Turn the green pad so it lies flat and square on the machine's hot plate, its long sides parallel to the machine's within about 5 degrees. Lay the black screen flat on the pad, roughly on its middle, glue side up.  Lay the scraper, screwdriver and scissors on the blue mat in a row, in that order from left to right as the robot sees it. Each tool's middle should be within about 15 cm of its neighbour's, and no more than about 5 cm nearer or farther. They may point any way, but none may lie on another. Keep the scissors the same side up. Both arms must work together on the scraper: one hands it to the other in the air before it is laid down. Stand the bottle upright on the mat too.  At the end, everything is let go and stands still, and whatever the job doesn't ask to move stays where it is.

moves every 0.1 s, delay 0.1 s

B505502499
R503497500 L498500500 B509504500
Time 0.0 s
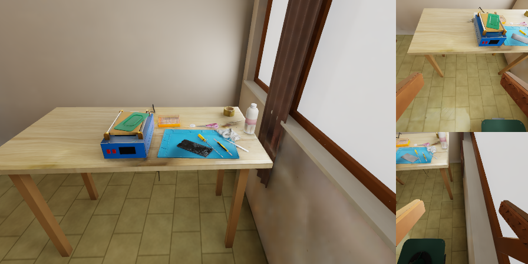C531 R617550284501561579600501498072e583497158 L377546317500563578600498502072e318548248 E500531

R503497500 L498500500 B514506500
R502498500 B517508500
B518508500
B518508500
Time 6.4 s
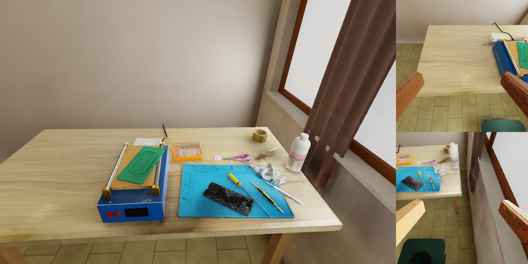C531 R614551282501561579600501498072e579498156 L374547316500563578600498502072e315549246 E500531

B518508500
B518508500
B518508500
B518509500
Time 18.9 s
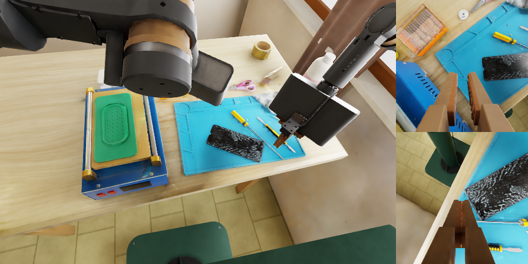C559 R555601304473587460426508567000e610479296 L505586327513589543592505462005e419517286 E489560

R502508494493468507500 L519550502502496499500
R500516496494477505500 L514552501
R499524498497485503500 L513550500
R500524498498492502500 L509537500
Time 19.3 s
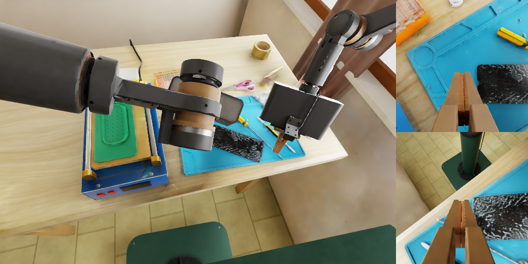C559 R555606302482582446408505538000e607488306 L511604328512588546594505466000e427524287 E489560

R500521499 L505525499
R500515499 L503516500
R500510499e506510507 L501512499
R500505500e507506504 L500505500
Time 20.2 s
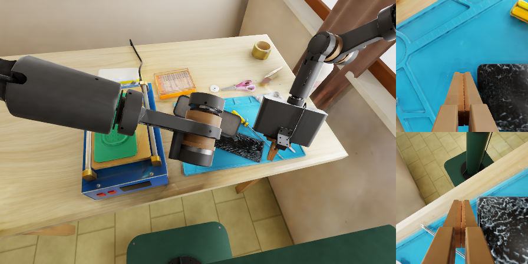C559 R555615302485581444406505533000e606496313 L514616329512588545594505466000e431531287 E489560

R497506502 L502508499
R499505500 L502505499
R497503501 L504502499
R494501502 L506500498
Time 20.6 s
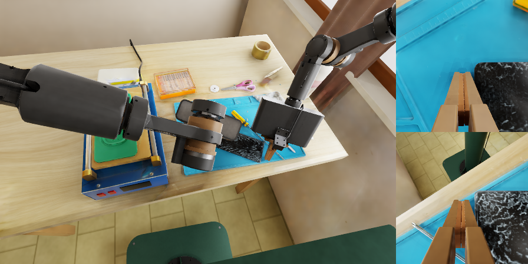C559 R555617303484582445406505534000e605497314 L515618328512588545594505466000e432533287 E489560

R494500502 L506500497
R495500502 L505500498
R493499501e501503502 L499499499
R491498499e500502502 L494499498
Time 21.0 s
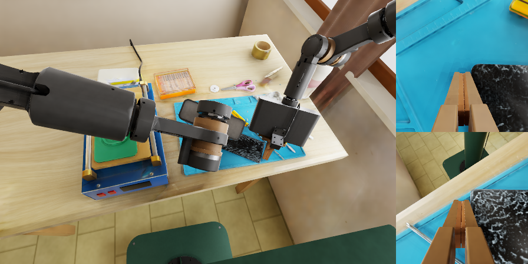C559 R553618303485581444406506534000e604498315 L516618329511588546594506466000e434533287 E489560

R490494499 L493495498
R491491500 L493491498
R492487500 L493487498
R492484500 L494484499
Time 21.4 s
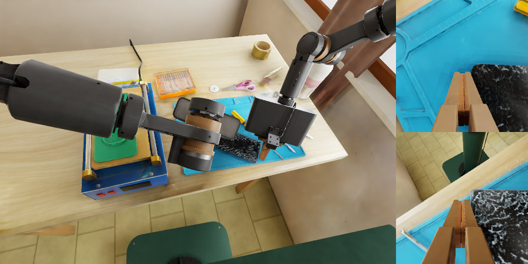C559 R549614302485581443406506534000e603498314 L512615328511588546594506466000e431531287 E489560

R495490500 L497490499
R498498501 L500497500
hold
hold
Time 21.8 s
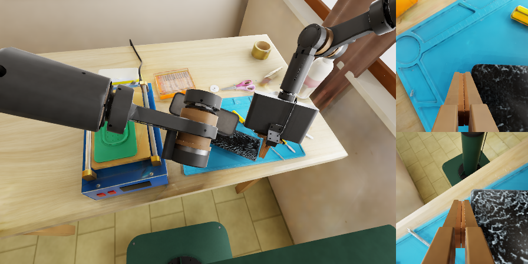C559 R548612302485581443406506534000e602495313 L511612328511588546594506466000e428528288 E489560

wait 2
R492490499500503500500 L496490500500503499500
R485480497500505500500 L491481500500505499500
R478469495501506500500 L485470502500506500500
R473462494501508501500 L482461503500508500500
R469461494501509501500 L480460504500509499500
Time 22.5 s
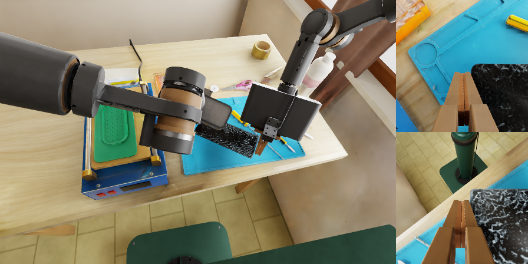C559 R540599299479581445410507544000e601488307 L505600329515588545590507456000e418523289 E489560

R467462494501509500500 L478462504500509499500
R463467493501510501500 L476467504500510499500
R460472492501511501500 L474470504500511499500
R457477492500512500500 L472476504500512499500
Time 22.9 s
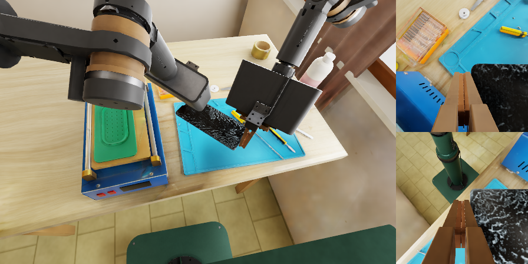C559 R526586297472581449418507556000e597481300 L496587331522588542582507444000e404518288 E489560

R453481492501513500500 L471480504500513499500
R450487492501514500500 L468486503499513499500
R447490491501515501500 L467490502499514499500
R444495491501516501500e464493481 L466495501499516499500
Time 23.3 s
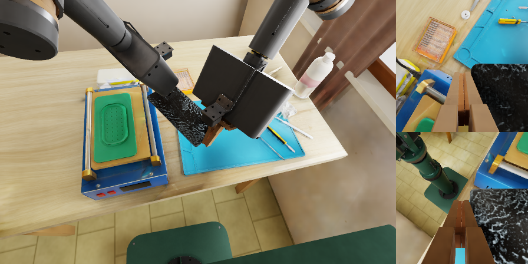C559 R504579293462581456432508573000e587476293 L482579333531588537568506427000e385520287 E489560

R441499492500516500500e459496480 L464499501500516499500
R440501493501516499500 L463501500500516499500
R439501493501517500500 L464501499499517500500
R444502494501515500500 L467502499499515500500
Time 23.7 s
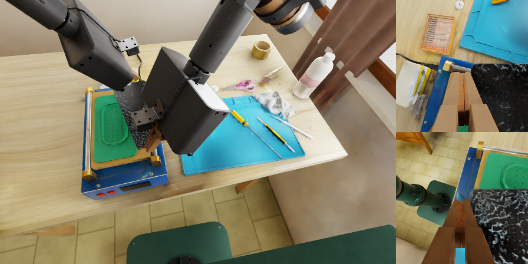C559 R478578289452581467454508588000e570475285 L467578333540588527546507411000e369527284 E489560

R448503495501514500500 L470502498499513499500
R466508498501509500500 L481508498499508499500
R485515499501503500500 L491515499499504499500
R494518501 L496519498
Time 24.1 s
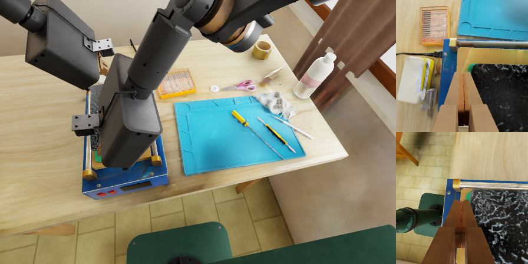C559 R459581287447582478470507595000e557478280 L456581333545587519529506405000e360535281 E489560

R499520501 L499521499
R500515501 L501515499
R500510502 L501510498
R500505501 L500505499
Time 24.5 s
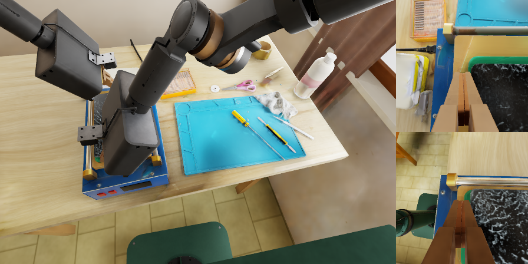C559 R458588287447582477470507595000e555481283 L456587333545587519529506404000e358538281 E489560

L500502500
R502500496 L499500506
R503499490 L497499511
R502499493 L498499507
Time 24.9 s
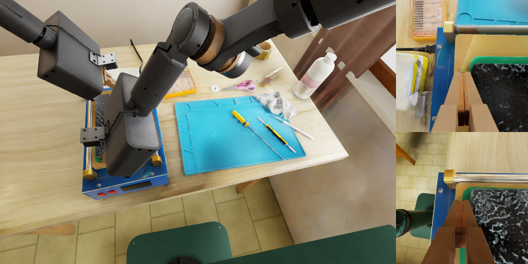C559 R459588287447582479471506596000e555481283 L456588334545587518529505404000e359539282 E489560

R501500498
hold
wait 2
R500488500 L500487500
R500476500 L500474499
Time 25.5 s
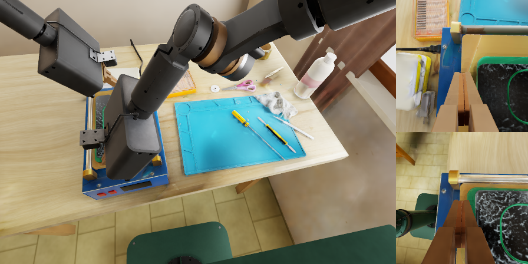C559 R459587286447582479471506596000e556479281 L456588334545588517529504404000e359538282 E489560

R505470504500502499514 L501469495501498500514
R511466507500504498506 L501470490500496500508
R528482514499509494500 L500474484499494499510
R543500520498513490500 L499478480500492498506
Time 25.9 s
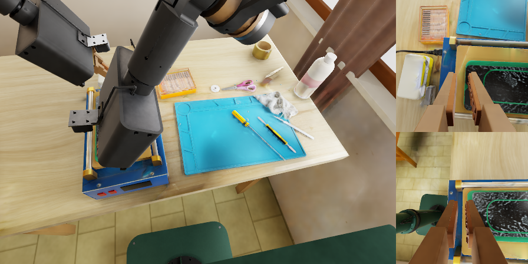C559 R463575288448583481477507597005e559473273 L456576331545588518533503406011e359532281 E489560

R550508523498515489507 L498480477500492498514
R552510524498516489507 L499481476499492498511
R553512523498516488507 L499483479499493499512
R553512524498516488500 L499484482499494499508
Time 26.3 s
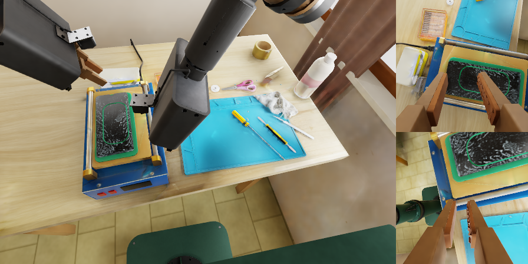C559 R488579299461592489505514599012e564469266 L456567320544587523545500411032e355526277 E489560

R553512524497516488506 L500491491500497499500
R552512523497516488500 L500498499
R552512523498516489506
R553512524498516489500
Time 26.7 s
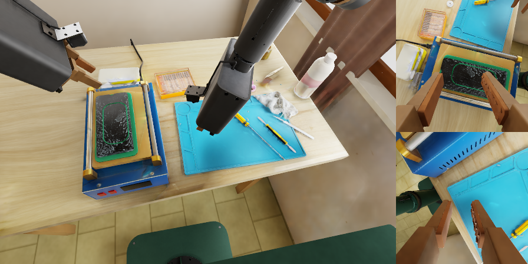C559 R508584308474596492528515595019e564468263 L456564317545586523548499412035e354524275 E489560

R553512523497516488506e490506502
R553512523497516488500e488508505
R553513523498516488506
R553513523498516488500
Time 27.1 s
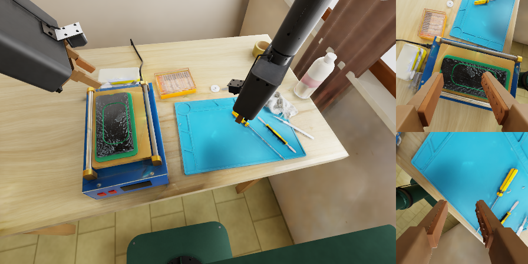C559 R532589317490599492554512583028e561470265 L456564317545586523548499412035e354524275 E489560

R553512523497516488506
R553513523497516488500
R545517519498514490500
R537520515498511492500
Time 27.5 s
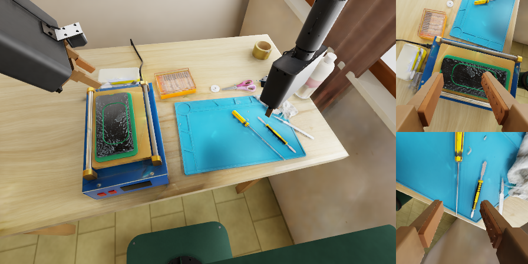C559 R555595327505599489574504567035e559475274 L456564317545586523548499412035e354524275 E489560

R520523508498506495500
R505525502
R500519499
R500512499
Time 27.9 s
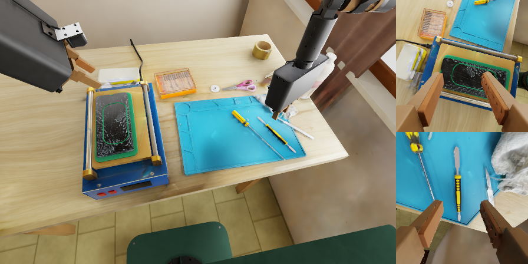C559 R563605330511598486579500561035e557481282 L456564317545586524548499412035e354524275 E489560

R500506499
hold
hold
hold
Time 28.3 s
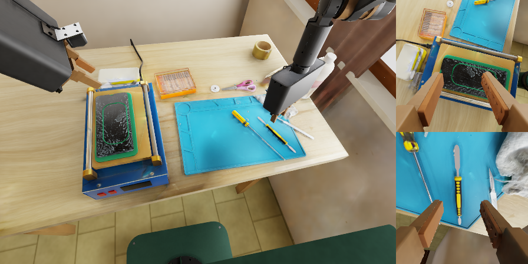C559 R563606330511598486579500561035e557482284 L456564317545586524548499412035e354524275 E489560

R499511498500499501500
R498522495
R499524494500500500495
R500524497500500500495
R500517498
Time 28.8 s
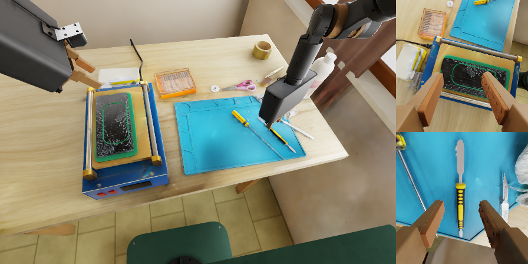C559 R562615329510599487579500562032e556485287 L456564317545586523548499412035e354524275 E489560

R500510499
R500505500500500500469
R500501500500500500469
R500500500500500500479
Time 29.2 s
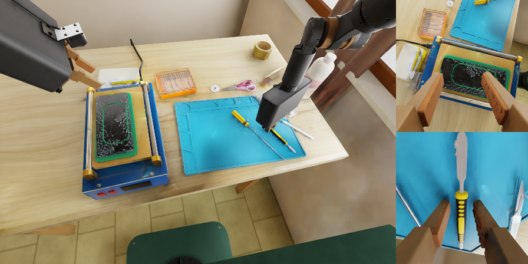C559 R562619328510599487578500562016e556487289 L456564317545586524548499412035e354524275 E489560

R499500500500500500491
R500500500500500500491
R500500500500500500491
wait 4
R500492500 L510502499500497500500
R500483500 L521504499500494500500
R500472501 L535507499499491501500
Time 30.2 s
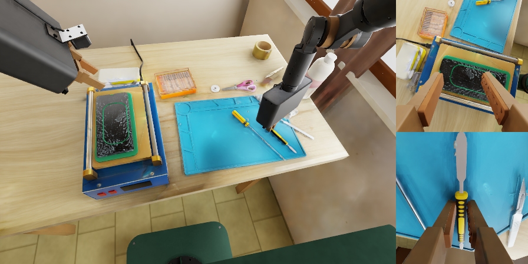C559 R562617328510599486578501562010e556486288 L458565317544587525551499414035e357522277 E489560

R500465501 L545509500499488501500
R495462502501505500491 L551511499500487502500
R490462503501511500491 L554512498500486502500
R479477506501521500491 L556511498500487501500
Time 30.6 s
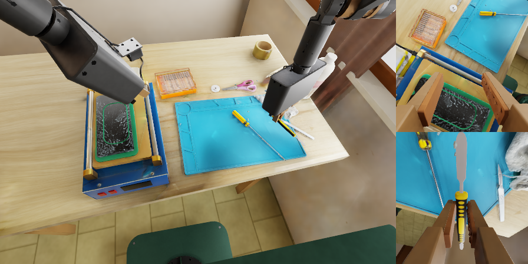C559 R564603324509598485582501557010e559482277 L481570314537588531567498426035e379516281 E489560

R470491507501530500491 L556511498499487501500
R467497506500532499491 L552513499499488502500
R467499506500533499491 L548515500500489502500
R467499506500533500491 L538516501500493501500
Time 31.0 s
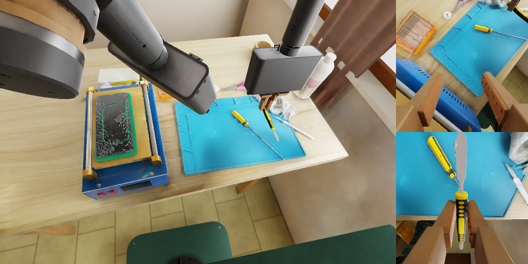C559 R547597331502599483599501513010e550483278 L501574316528589537581498442035e403509285 E489560

R467498506500533500491 L528515502500497500500
R469499506500530500491 L523516503500497500500
R471499506500528500491 L522518504
R479499504500521500491 L518517505
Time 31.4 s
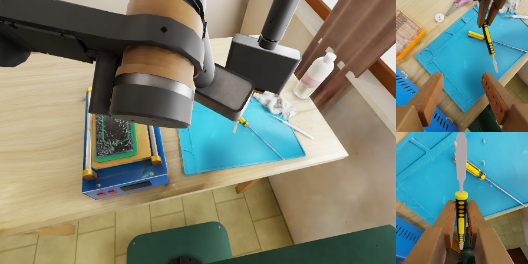C559 R531596334492599485591501458010e544488277 L515582318525588540585499448035e419511284 E489560

R486500502500513499491 L514516504
R493500501500506499491 L507509502
L502502500
hold
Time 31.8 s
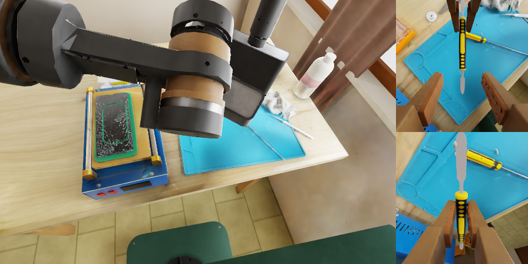C559 R528596335491599486585500448010e541490276 L518586319525589539585500448035e424514284 E489560

hold
hold
L503510503
L507518508
L507522509500500500492
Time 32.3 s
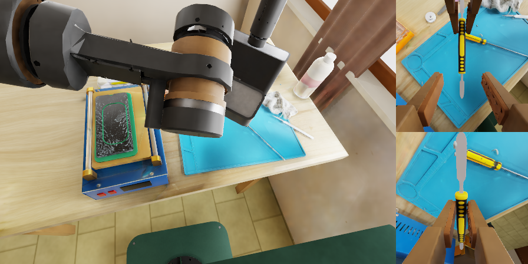C559 R528596335491599486585500448010e541490276 L519588321525588540585499448035e425516285 E489560

L506522509500500500492
L504516506
L503510504
L501505502500500500472
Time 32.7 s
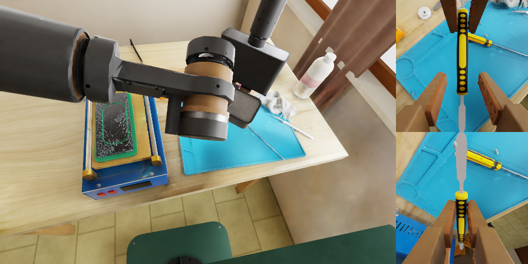C559 R528596335491599486585500448010e541490276 L521596324525588540586499448029e428521286 E489560

L500502500500500500472
L500500500500500500482
L500500500500500500492
L500500500500500500492
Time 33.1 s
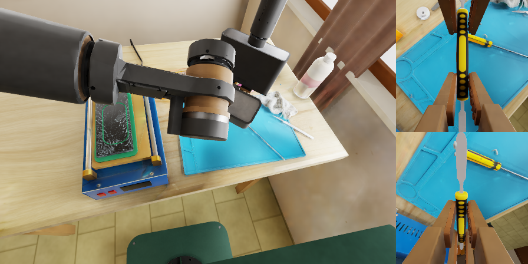C559 R528596335491599486585500448010e541490276 L522596325525588540585499448010e428521286 E489560

L500500500500500500492
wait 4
R500500500500500500517
R500500500500500500517
R500500500500500500511
hold
hold
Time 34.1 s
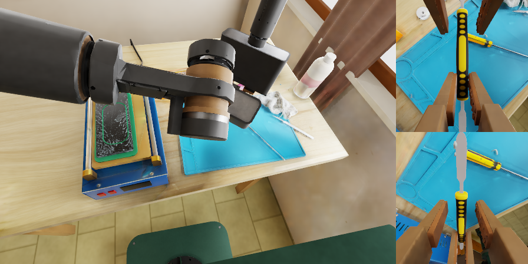C559 R528596335491599486585500448026e541489276 L522596324525588540585499448010e428521286 E489560

hold
R501489502
R502477504
R502471507500497501500 L493504496500490500492
R502468510500494501500 L486508491500480500492
R501478512500488500500 L480512487500472501492
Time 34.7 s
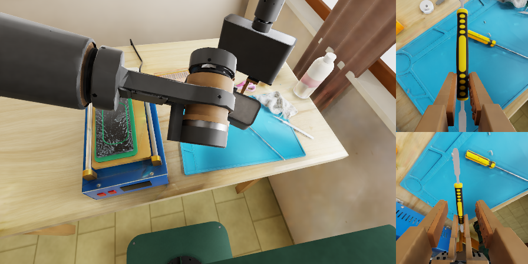C559 R528587336491598484587500451026e543488276 L520598323521589541591498458010e430521285 E489560

R500488513500483500500 L476515484500466501492
R498493516499479500500 L482522486501474501492
R498496517498474500500 L487528490501482501492
R498498517498474500506 L493530495500490500492
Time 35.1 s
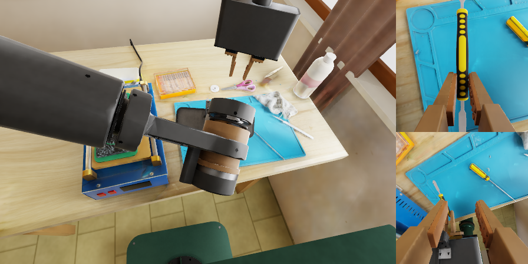C559 R528581342497598482598499479026e547489282 L511606318501588547600499500010e437520282 E489560

R497499518498475500506 L498531498
R498500510499486500500 L499522499
R499501502 L500513499
L500506500500500500516
